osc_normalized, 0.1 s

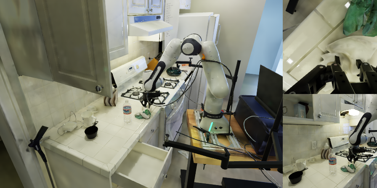R 490 -170 17, 0 0 -100, 87 49 0, 27. Camera 339 1113 780, 14 -89 -43, -99 -16 0

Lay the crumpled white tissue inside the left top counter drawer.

[0.000, 0.000, 0.000, 0.000, 0.000, 0.000, 0.99]
